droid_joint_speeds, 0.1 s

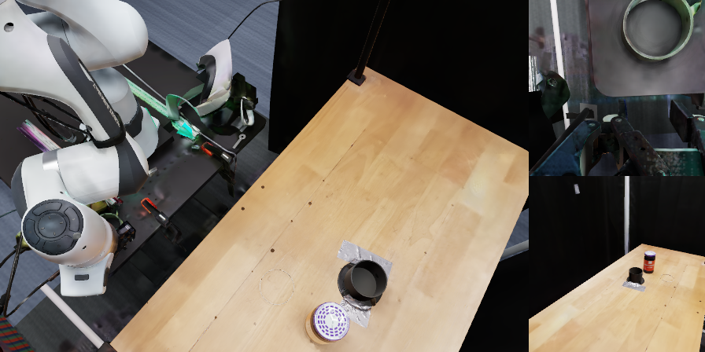R joints -30 0 -12 -163 -17 153 -26, 214 -221 62, -24 0 -97, 1 100 0, 45. Camera 593 -157 807, -31 36 -88, 75 66 1

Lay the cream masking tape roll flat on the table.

[-0.10, 0.05, -0.09, -0.06, -0.15, 0.10, -0.04, 0.51]
